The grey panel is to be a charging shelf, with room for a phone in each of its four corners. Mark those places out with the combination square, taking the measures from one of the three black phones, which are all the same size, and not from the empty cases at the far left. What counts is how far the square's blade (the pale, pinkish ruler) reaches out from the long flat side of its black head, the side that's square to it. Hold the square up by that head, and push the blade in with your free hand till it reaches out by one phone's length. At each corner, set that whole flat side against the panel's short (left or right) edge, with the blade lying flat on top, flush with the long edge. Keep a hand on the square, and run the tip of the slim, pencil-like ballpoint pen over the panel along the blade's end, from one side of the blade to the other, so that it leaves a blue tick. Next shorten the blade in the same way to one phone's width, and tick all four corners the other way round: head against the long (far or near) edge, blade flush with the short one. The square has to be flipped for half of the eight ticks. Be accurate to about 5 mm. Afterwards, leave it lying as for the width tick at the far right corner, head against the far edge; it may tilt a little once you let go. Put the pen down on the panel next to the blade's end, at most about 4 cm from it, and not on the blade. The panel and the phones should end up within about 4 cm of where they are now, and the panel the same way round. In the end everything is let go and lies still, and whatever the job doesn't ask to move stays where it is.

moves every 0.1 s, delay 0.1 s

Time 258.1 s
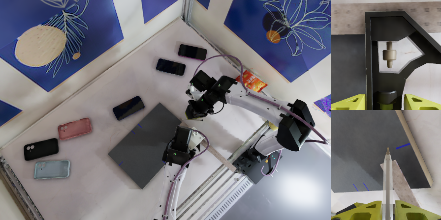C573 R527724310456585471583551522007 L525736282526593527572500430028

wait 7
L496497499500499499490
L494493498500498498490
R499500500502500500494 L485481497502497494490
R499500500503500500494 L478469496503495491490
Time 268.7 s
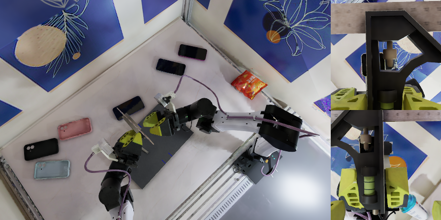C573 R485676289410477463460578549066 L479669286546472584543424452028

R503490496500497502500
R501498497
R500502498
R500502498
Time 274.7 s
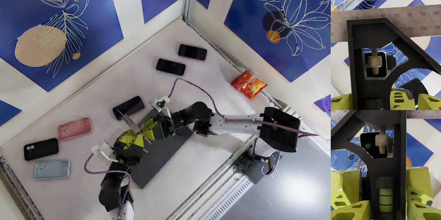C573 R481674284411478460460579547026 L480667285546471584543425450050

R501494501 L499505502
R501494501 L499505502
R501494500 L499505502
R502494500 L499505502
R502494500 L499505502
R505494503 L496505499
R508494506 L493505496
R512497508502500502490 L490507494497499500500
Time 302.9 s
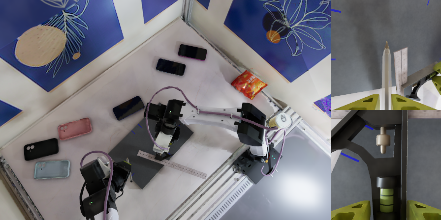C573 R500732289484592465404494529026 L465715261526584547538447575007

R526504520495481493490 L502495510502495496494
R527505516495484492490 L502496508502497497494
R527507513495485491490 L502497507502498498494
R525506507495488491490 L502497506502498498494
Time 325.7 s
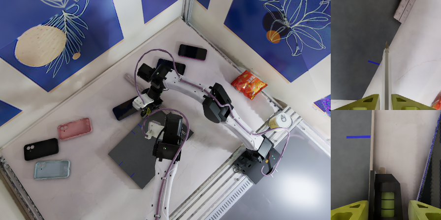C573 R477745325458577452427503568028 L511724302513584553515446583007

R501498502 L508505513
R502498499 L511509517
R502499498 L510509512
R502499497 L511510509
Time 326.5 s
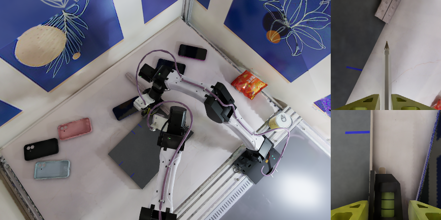C573 R478745325457578454428501569028 L515728311514584553515445582007

R503499494 L502508504
R504500493 L502507504
R504500493 L502504504
R505500492 L501504505
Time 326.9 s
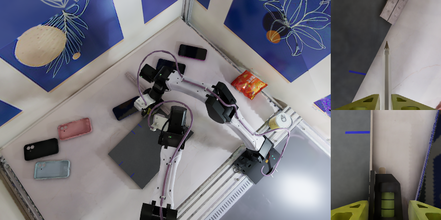C573 R478745325455577455428499569028 L515731311514585551515447583007

R506501491498499498490 L501506504
R506501491498499498490 L501508504
R506501490497499497490 L500509503
R506502491497499497490 L500508501
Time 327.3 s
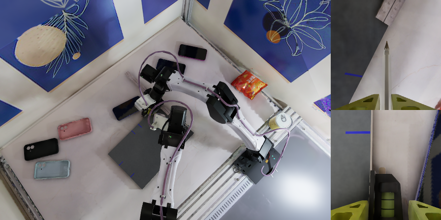C573 R478745325454577456428497569028 L515731312514584553515446583007

R505502491497499497490 L500507500
R505502491497499497490 L500506500
R505502491497499497490 L500506499
R505502492497499497490 L500507499
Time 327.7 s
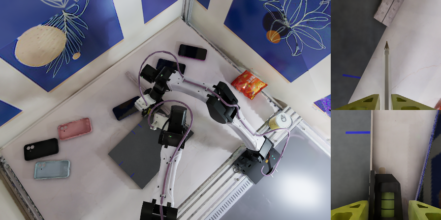C573 R478745325454577456428497569028 L516731312514583553515445582007

R506503493497500497490 L500507498
R506502494497500497490 L500506498
R505502495497500497490 L501503499
R503502496497500498490
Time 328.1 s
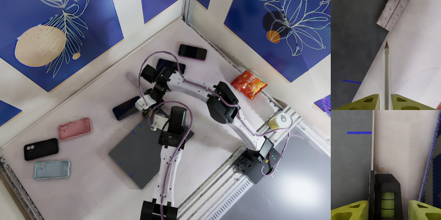C573 R479745325455577456428498569028 L515733312513584553514445582007

R503502496
R502502497
R501501498 L499502499
R500501498
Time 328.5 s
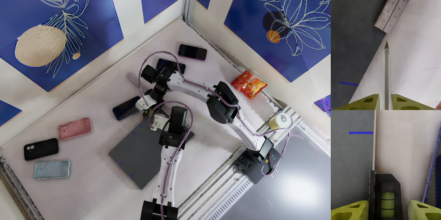C573 R480745324456578455428500569028 L516732312513583554514445582007

R500501498
R500501498
R500501498
hold
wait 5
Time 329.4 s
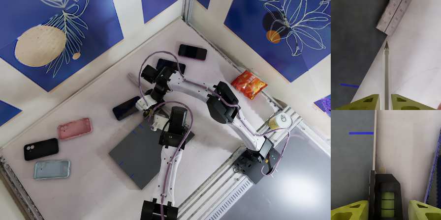C573 R480745324456577454428501570028 L515733312513584553514445582007

R499501499
R499501499 L499501500
R498502499 L498502501
R498502498501499500490 L498503501
R498502498 L498503501
R498503498 L499503501
R498503498 L499502501
R498504499502499501490 L499501502
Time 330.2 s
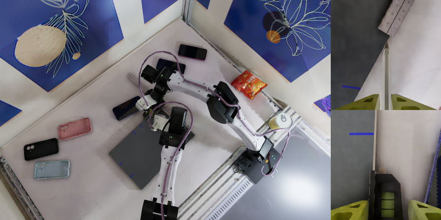C573 R480745324456577454428501570028 L515734312513584553514446583007

R498504499 L499501501
R498504499 L499502501
R498504499 L499504501
R498504499 L499505501
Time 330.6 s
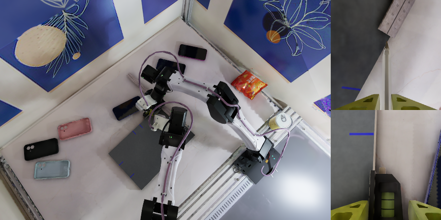C573 R480745324456577454428501570028 L515734312513584553514445583007

R498503499 L499506501
R498502499 L499505501
L499503501
L499502501
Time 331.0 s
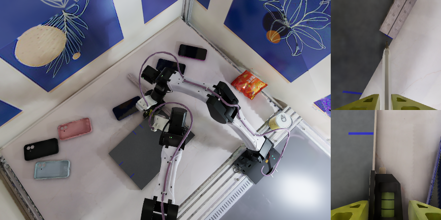C573 R480746324456577454428501570028 L516736312513584553514445582007

L499502500
L499502500
L499502500
L499502500
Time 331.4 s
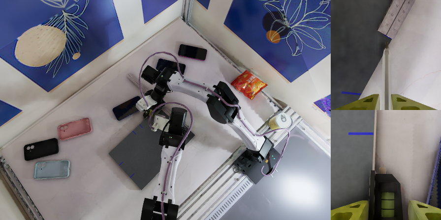C573 R480746324456577454428500570028 L516736312513583554514445582007

L499502500
L499502500
L499502500
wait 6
L498502499
L498502498
L496502496
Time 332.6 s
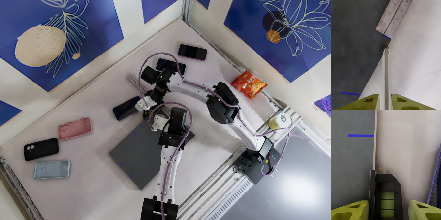C573 R480746323456577454428500569028 L515736313514583554515445582007

L495503494
L493503492
L492503489
L490503487
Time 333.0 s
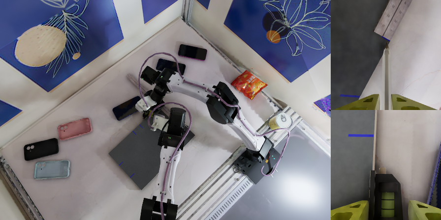C573 R480746323456577455428500569028 L515736313514582555515443581007

L489503485497499501494
L488503485497499502494
L488502484496498502494
L489502485495498502494
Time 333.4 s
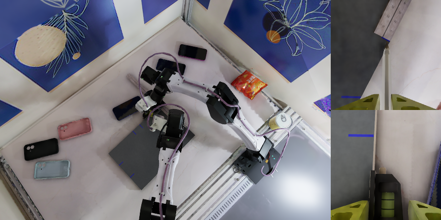C573 R480746323456577455428500569028 L515736313516581557515441579007

L489502485495497502494
L490502485494497503494
L489502485494497503494
L489502485494497503494
L490501486495497503494
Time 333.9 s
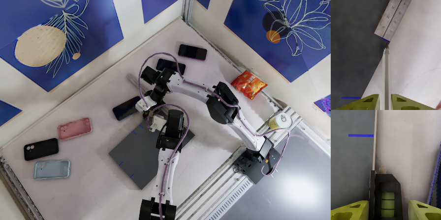C573 R480746323456577455428500569028 L514736312517580557515441579007

L491501487495498503494
L494501489496498502494
L495498491496498502494
L498494494497499501494
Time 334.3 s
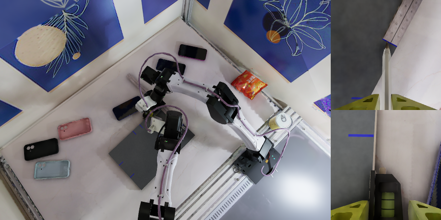C573 R480746323456577455428500569028 L512736310514582556515443581007

L502486496
L506477497
L510470497
L513462500503501498494
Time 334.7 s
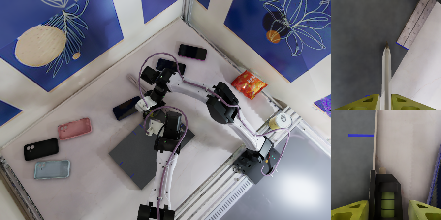C573 R480746323456577455428499569028 L510736307511585551515448584007

L515462504505501497494
L518460510508502496494
L519462516511502495494
L519462520513502495494
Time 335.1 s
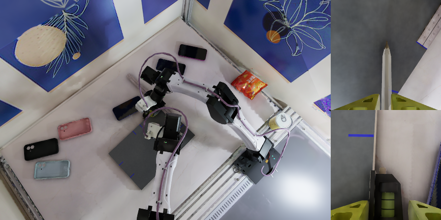C573 R480746323456577455428499569028 L508735301508590543516456588007

L519462523514502494494
L519462524514502494494
L519462524514502494494
L520462524515502494494
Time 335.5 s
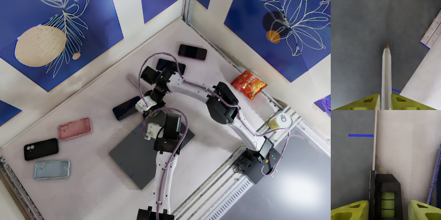C573 R480746323456577455428499569028 L508735301508590543516457589007

L519464523514502494494
L517471520512502495494
L513481517509502496494
L507492512506501497494
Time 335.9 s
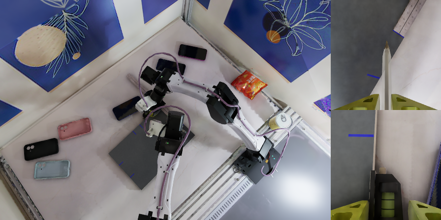C573 R480746323456577455428499569028 L511727304510586550515449585007

L503499506503501498494
L502501503
L500503501
L499504499
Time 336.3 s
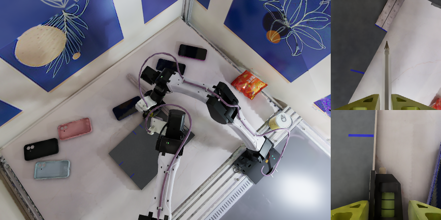C573 R480746323456577455428499569028 L513725307513583554514445582007

L499505498
L498505498
L498505498
L498505498
L499505498
L499505498
L499505498
R500500501500500500521 L498505496498500502494
R500500501500500500521 L497506495498500504494
R500500501500500500518 L495507491499502509494
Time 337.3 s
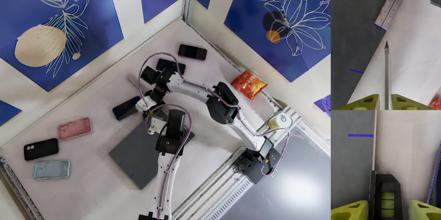C573 R479746324456578455428499569038 L513725307513583554514445582007

R502500499 L493507487499504514494
R502501499 L491506485500506521494
R502500499 L489499486502507525494
R502499499 L488494489503508528494
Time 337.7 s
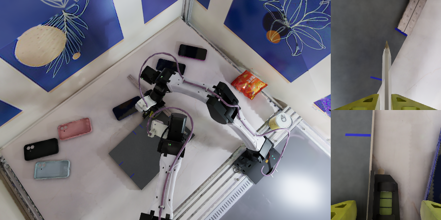C573 R479745324455578456428498569048 L512730303506586550522450584007

R502498499 L485494492504508530494
R502492499 L483496496504507531494
R502488499 L482498498503507532494
R503481499 L483496503503506533494
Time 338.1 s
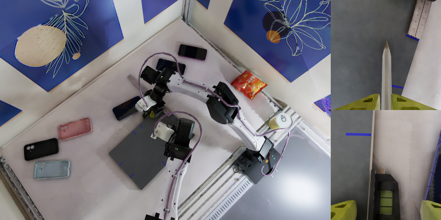C573 R479745324456578456428498569048 L510732299490585551541457580007

R504477499 L484498507503506533494
R513470501 L484503511502505534494
R522464503 L484509514501505535494
R530457505 L485513517500504533494
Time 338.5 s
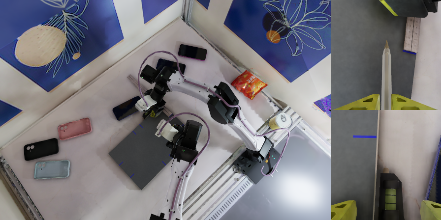C573 R481742323457579455427499568048 L508730301472578556556466575007

R538457507 L488509520500503531494
R537467506497501500500 L490501521502502526494
R537473503496501499500 L492497523503502525494
R535477499495500499500 L492499522502502525494
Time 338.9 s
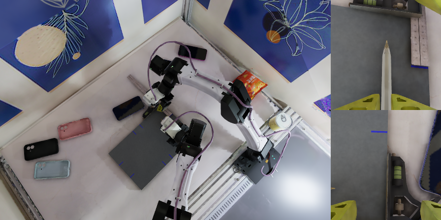C573 R489729327455579458428496569048 L505734305457570557566481573007

R528482496495500499500 L494501519501501521494
R523482497496500500500 L495502517500501519494
R520482496496500500500 L495502516500500518494
R517486495495500500500 L496503516501500517494
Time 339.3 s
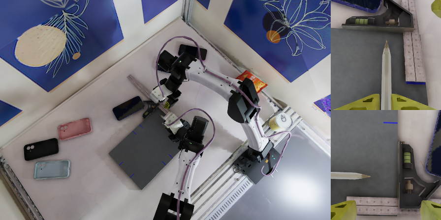C573 R496725329456579458427496569048 L504735310448562559570491571007

R514488495495500500500 L497506514500500515494
R511492495495501500500 L497510510500500512494
R508494494495501500500 L498511509500499509494
R507494494495501500500 L499509507500499508494
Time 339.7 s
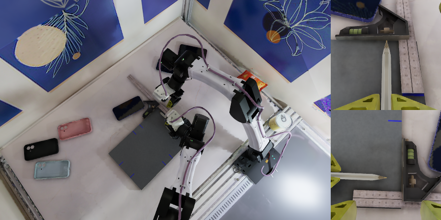C573 R499723329456579457427496568048 L504737313444558560571496570007

R506493495496501500500 L499509506500499507494
R506493495496501500500 L499509506500499507494
R505493496496501501500 L498510506500499506494
R503494496496501501500 L498509505500499506494
